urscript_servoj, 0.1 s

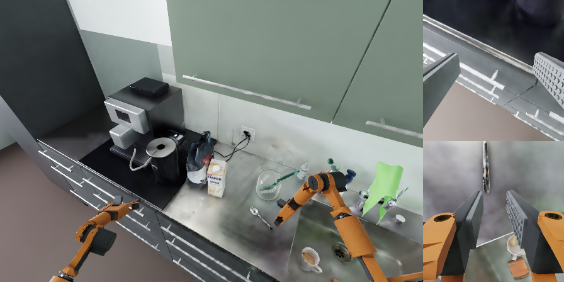R joints 127 -76 -107 -70 25 95 -27, 479 -284 268, 12 10 -99, 63 -78 0, 25. L joints -81 -90 104 -101 16 46 -21, 558 381 283, 74 -1 -68, 1 -100 2, 73. Torso joints 240. Base. Camera 55 0 1098, 75 1 -66, 1 -100 0
servoj([2.2172, -1.3322, -1.8596, -1.2208, 0.4423, 1.6594, -0.4793]) # right
rq_move(167) # right
servoj([-1.4078, -1.5691, 1.8206, -1.7582, 0.2818, 0.8015, -0.3653]) # left
rq_move(0) # left
set_torso([0.240])
set_base([0.000, 0.000, 0.0000])

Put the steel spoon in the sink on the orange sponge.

servoj([2.2272, -1.3559, -1.8703, -1.1833, 0.4292, 1.6339, -0.4729]) # right
rq_move(162) # right
set_base([0.000, 0.000, 0.0007])
